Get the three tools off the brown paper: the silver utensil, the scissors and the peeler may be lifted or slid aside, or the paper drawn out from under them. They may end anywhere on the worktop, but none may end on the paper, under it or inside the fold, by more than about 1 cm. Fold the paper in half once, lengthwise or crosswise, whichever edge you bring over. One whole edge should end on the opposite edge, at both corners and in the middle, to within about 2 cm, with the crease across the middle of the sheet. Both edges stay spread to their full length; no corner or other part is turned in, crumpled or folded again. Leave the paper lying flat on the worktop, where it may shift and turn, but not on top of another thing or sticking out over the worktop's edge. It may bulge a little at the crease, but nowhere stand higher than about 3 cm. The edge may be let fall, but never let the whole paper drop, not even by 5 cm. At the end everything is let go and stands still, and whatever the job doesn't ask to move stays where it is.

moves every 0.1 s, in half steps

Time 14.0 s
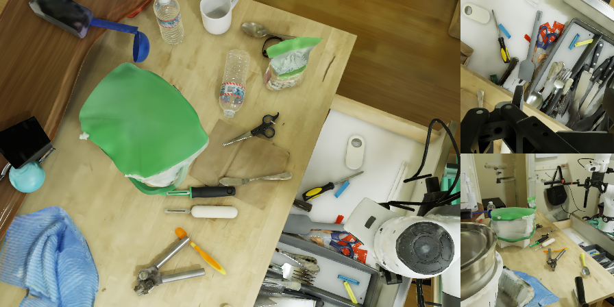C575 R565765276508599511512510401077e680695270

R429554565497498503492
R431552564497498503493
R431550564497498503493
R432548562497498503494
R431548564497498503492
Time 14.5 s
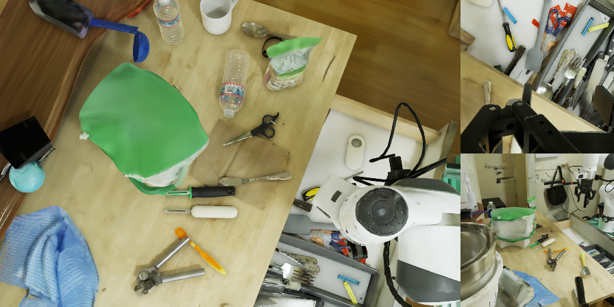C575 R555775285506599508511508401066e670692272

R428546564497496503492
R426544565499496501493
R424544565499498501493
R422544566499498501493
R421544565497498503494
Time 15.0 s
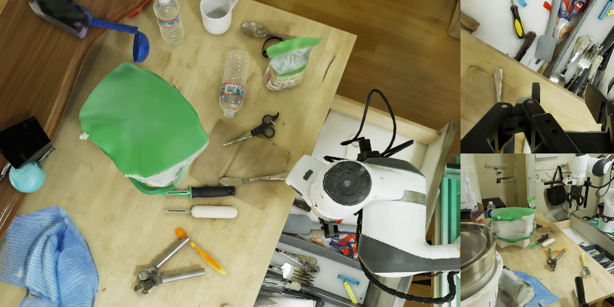C575 R544784295504600506511505401051e657691274

R421546565497498503492
R421546565496498501492
R421548562494498503493
R421550559493498504492
R421554556493498504492
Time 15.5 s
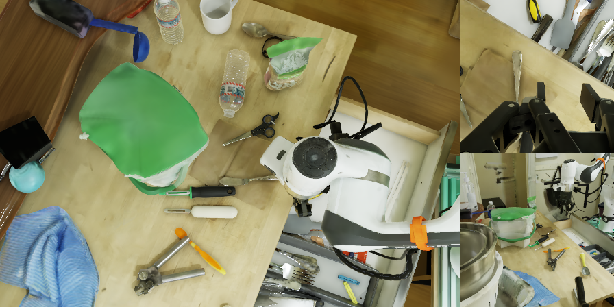C575 R531795307502600504511504401038e641693278

R424556554492498503493
R426560551492498503500
R428564549494498503500
R432562548
R446546537
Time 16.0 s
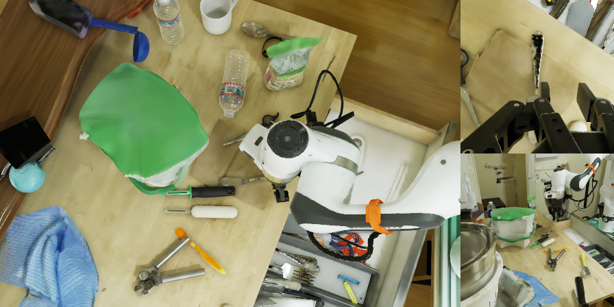C575 R521807316501600501511501401034e627697282

R456542527
R463536520
R469532517
R472528517
R476524516
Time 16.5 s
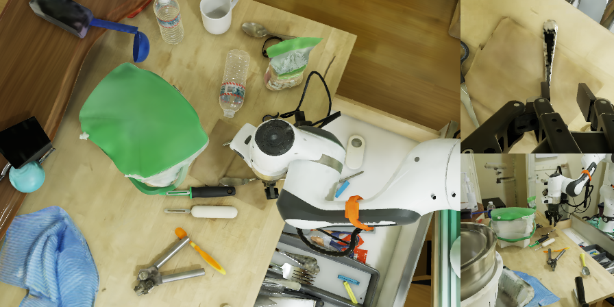C575 R517815318502600501511501401034e620700283

R477520514
R479516513
R480514511
R482514513
R482512513
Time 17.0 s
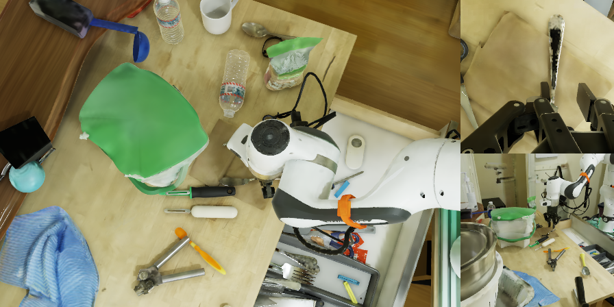C575 R516818319502600501511501401034e617702284

R483508511
R484504510
R487500507
R487496507
R489496506
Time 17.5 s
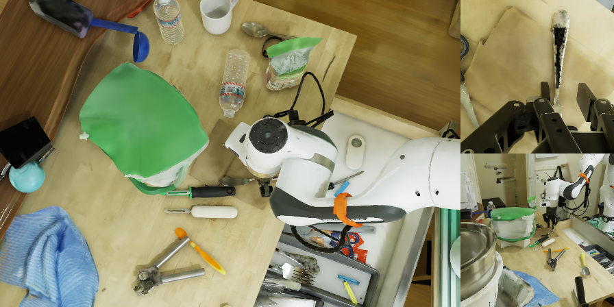C575 R514820320501600501512501401034e616703285

R493498504
hold
hold
hold
hold
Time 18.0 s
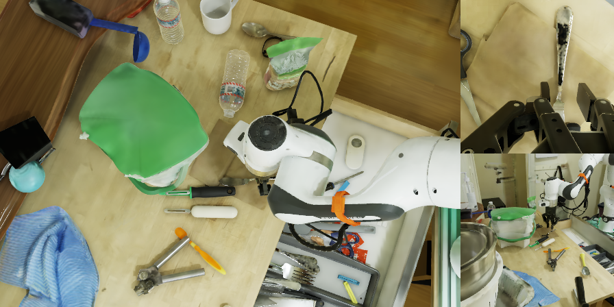C575 R513819321501600500512500401034e615703285

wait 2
R501504499
R503510497
R503514497
R501518496
R501520496
R501518496
R501520496
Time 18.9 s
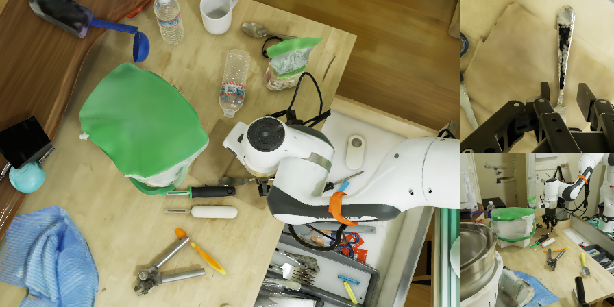C575 R513822321501600500512500401034e614704285

R501520496
R503522494
R503522494
R506518494
R506518494
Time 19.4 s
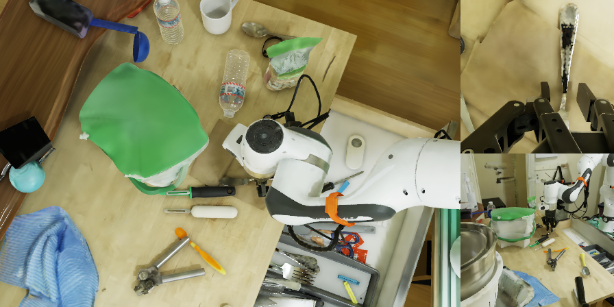C575 R513825321501600500512500401034e612705286

R506518494
R506520494
R506522494
R507518493
R507518493
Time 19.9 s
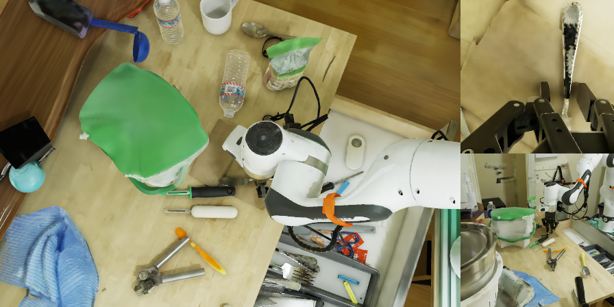C575 R513828321501600501512500401035e611706286

R507518493
R507520493
R507524493
R507530493
R500500500
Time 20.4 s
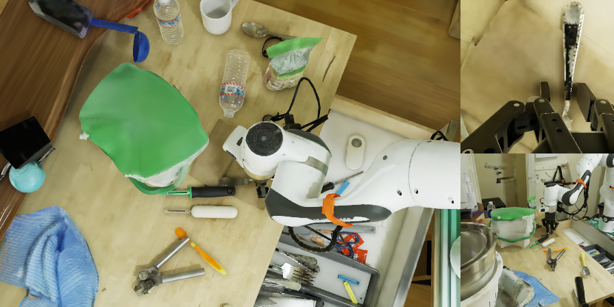C575 R513829321501600501512501401035e610706286

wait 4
R503494497
R506488494
R506490494
R506494494
R506494494500500500466
R506494494500500500466
R506494494500500500469
R507496493500500500479
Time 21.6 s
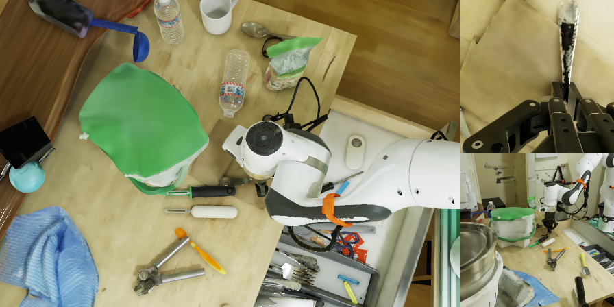C575 R512829321501600501512501401009e611706286

R507496493500500500489
R508496494500500500495
R507496496500500500495
R507496496500500500495
R507496496
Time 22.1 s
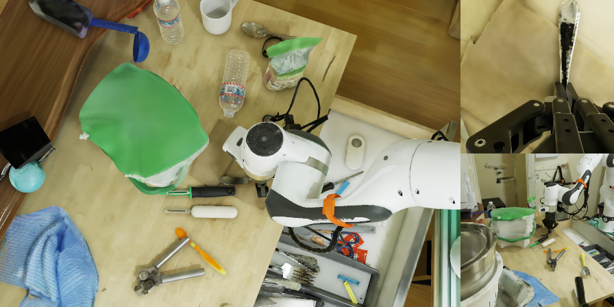C575 R513829321501600500512500401006e611706286

R507496499
R504496501
R500498503
hold
hold
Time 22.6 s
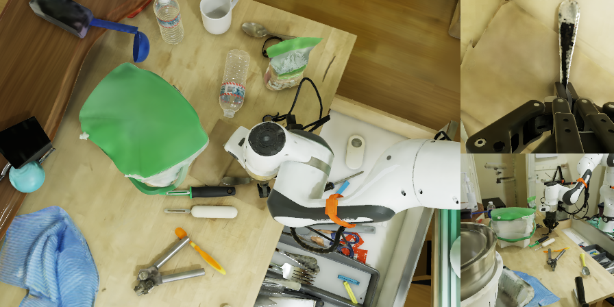C575 R513828320500600500512500401006e612705286

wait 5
R499474501
R499446501
R492426483
R487416462
R480436435
R475460415500498494495
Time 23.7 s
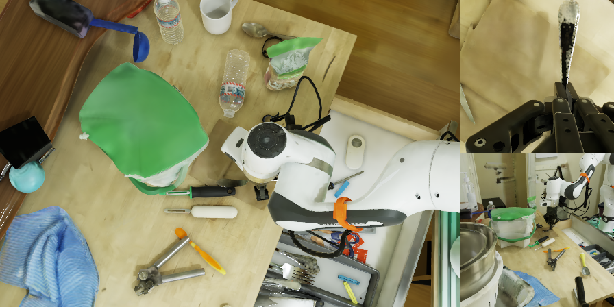C575 R511818315498600500513501401006e616702284

R472484404500498494495
R479496431500498494495
R477500435
R475500435
R468502425
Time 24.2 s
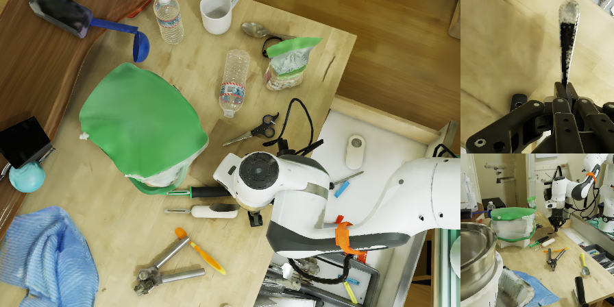C575 R507816301498600500514500401006e615702280

R462502411503498494495
R458504407501498493495
R458506407501498493495
R458506409
R456506414501498496495
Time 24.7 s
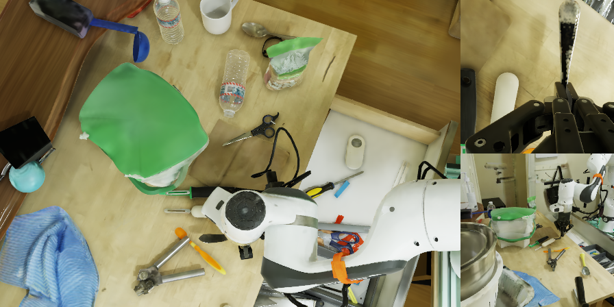C575 R501816284499600499516500401006e612704277

R456506414
R468506439
R468506439503500494495
R466506435503498494495
R461504421503498494495
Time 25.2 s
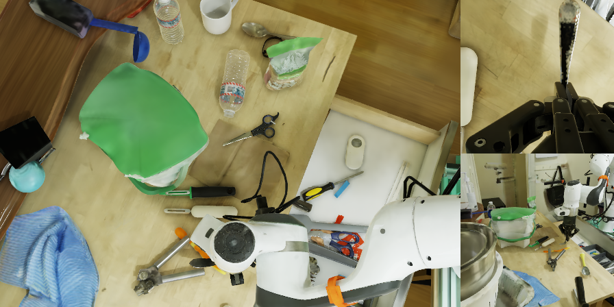C575 R496816271498600499517500401006e609706274

R458512409503498494495
R458520409503498494495
R461526418503498494495
R469522446503500494495
R477534472503500494495
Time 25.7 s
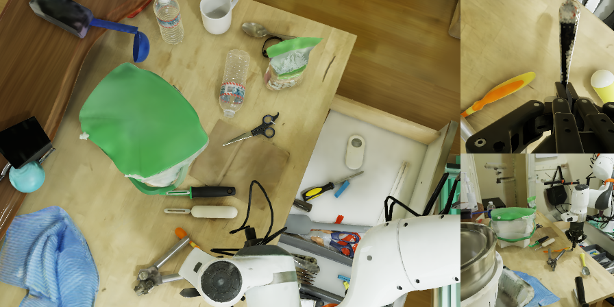C575 R490818254498600499519499402006e603710269

R484540490503502494495
R487544499
R487544499
R486536497
R486532497
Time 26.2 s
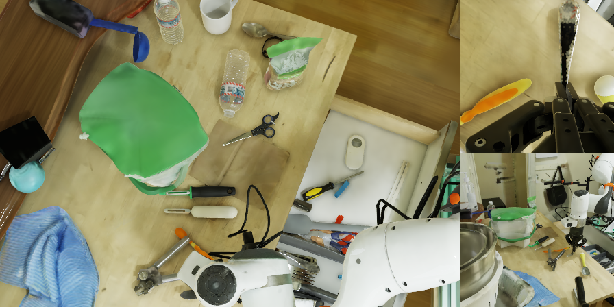C575 R490824253500600499519499402006e600713269

R486528497
R487526499
R487524499
R487520499
R487516499
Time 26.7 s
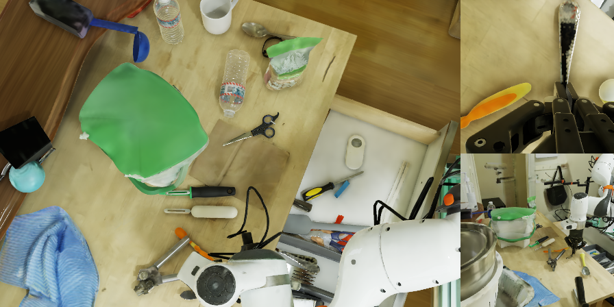C575 R490828253500600499519499402006e599714269

R489510500
R489504500
R490502499503500500519
R490504499503500500519
R490504499501500499517
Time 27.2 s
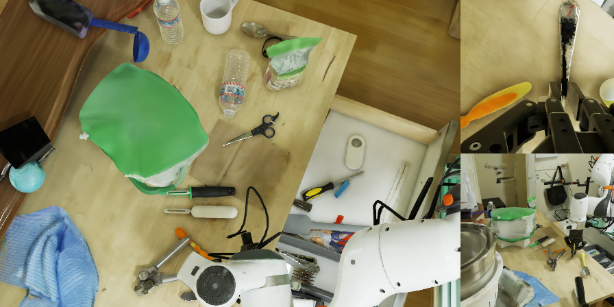C575 R490828253500600499519499402021e599715269

R490504499501500499508
R490504499
R493506499
R493506499
R496508499
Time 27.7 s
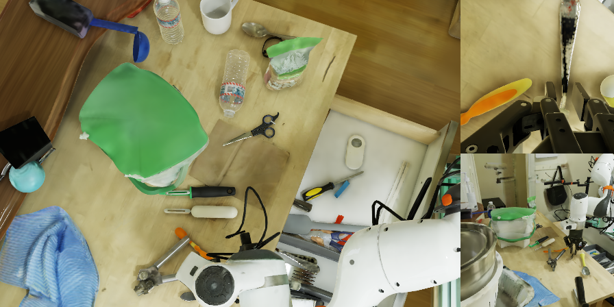C575 R489828253500600499519499402024e598715269

R497506500
hold
hold
R503496503
R504496501
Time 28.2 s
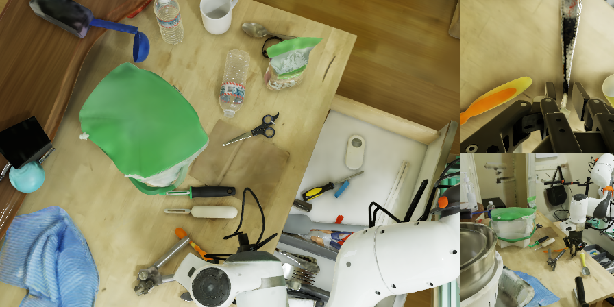C575 R488829253501600500519500402024e597716268

R503498500
R503498500
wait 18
R503470500
R503440500
R501428524500502506500
R498426549499502513500
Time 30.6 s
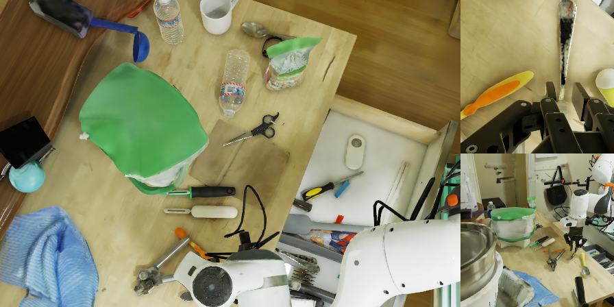C575 R488821254500600500518500402024e600713269

R500454576497504517505
R503482596496504518505
R504502598494502520500
R503512596493500521500
R501512592493500524500
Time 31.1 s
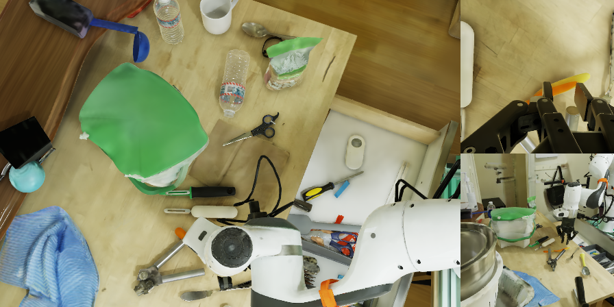C575 R488818272489599500514502401030e606708274

R500508585493498524500
R501504586493498524506
R500502588494500523506
R500500585494500523505
R498502589496500524500
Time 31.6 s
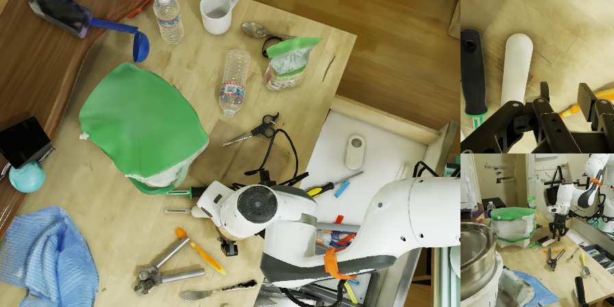C575 R489819289477597498512501401036e610706279

R498502589496500524500
R498502583496500524500
R497500559496498518500
R494498548497498517507
R493496538497498514507
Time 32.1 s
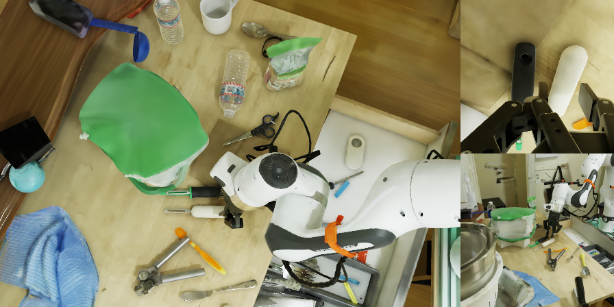C575 R490820303467594497509500400040e611705283

R490496535497498514500
R491496534499498513500
R491496531499498513500
R493498527499496513500
R491498523499496510500
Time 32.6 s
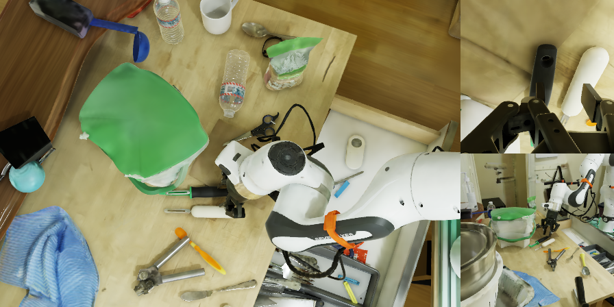C575 R490820308463593497509500400043e612705285

R491498523499498510500
R490498524499498510500
R490498521499498510500
R490498516500498508500
R489498511501498507500
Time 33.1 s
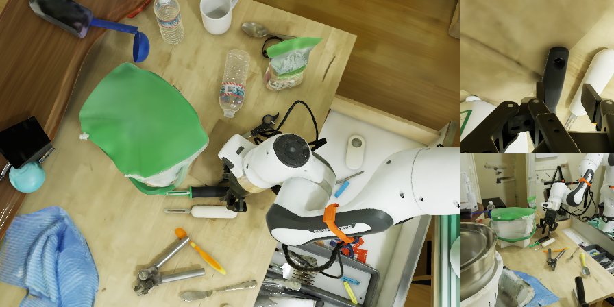C575 R490820311461592496509499400043e612705286

R489498506500498506500
R489498506500496506500
R489498506500498506500
R489498506500498506500
R492500506
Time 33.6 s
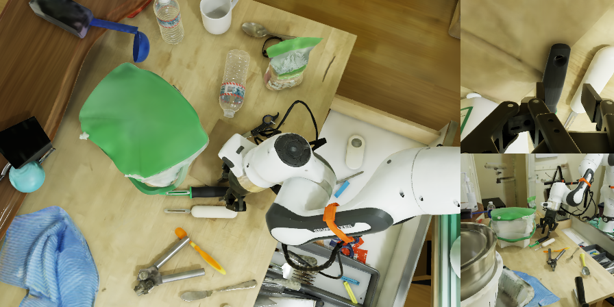C575 R489820311459591496509500400043e612705287

R493502504
R494504503
R496506501
R497506500
R497504500
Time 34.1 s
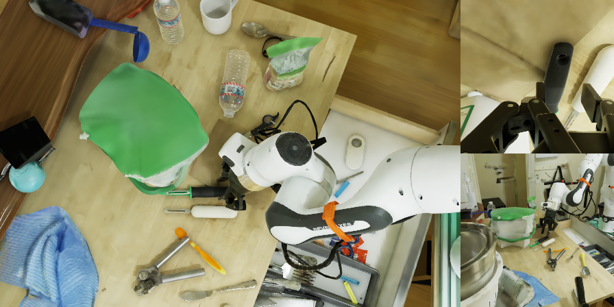C575 R489820312458591496510500400043e612705287

hold
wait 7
R493508501
R490520501500504500500
R486528503
R486534503500506500500
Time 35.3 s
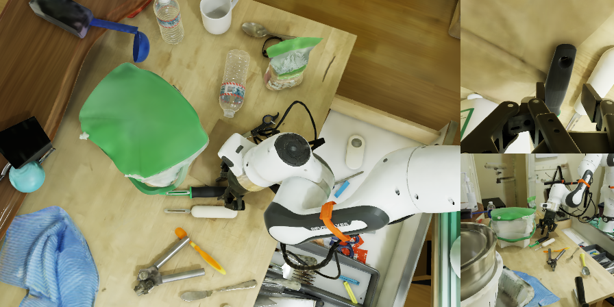C575 R488822312458591496509500400043e611706288

R484528501500506500500
R487524499500506500500
R489520497
R490520496
R490516496
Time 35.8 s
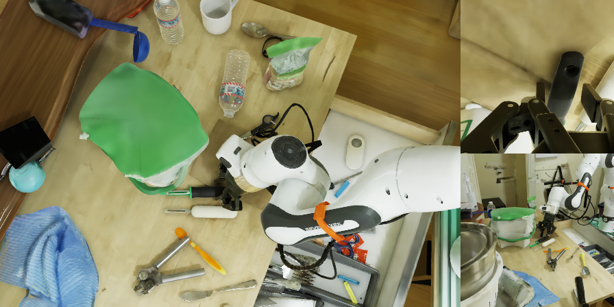C575 R487826313458591497508500400043e608708289

R493512496
R493510496
R494502494
R494498494
R494496494500504500460
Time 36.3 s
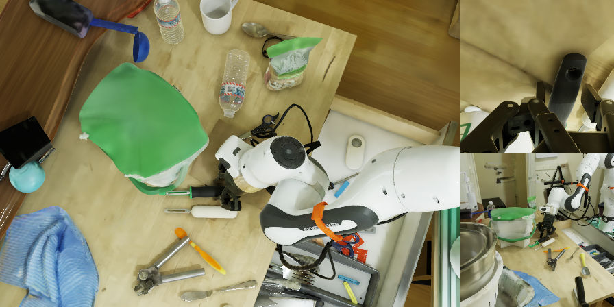C575 R486827313458591497508500400041e607709289

R497498494500504500460
R497500494499504499461
R499500496499504499471
R499500496499504499475
R499500496499502499475
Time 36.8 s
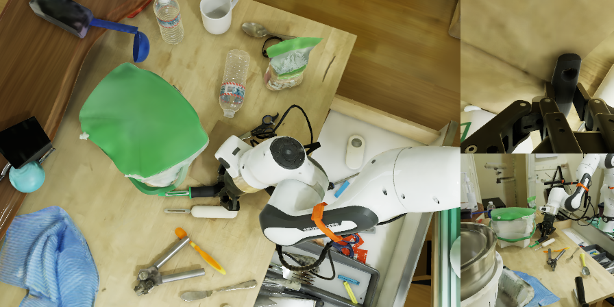C575 R486827312458591497507500400025e607709289

R500500497501500499475
hold
hold
hold
hold
